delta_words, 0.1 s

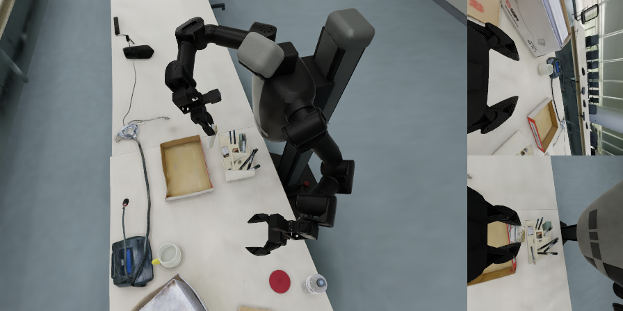R -96 943 726, 39 92 6, 12 2 -99, 46. L 46 994 249, -82 57 8, 10 0 99, 92. Camera 1208, 0 85 53, 100 0 0

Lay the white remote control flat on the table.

R left 50 down 4 away 34 tipnear 2 cw 4 tipleft 14 close 8
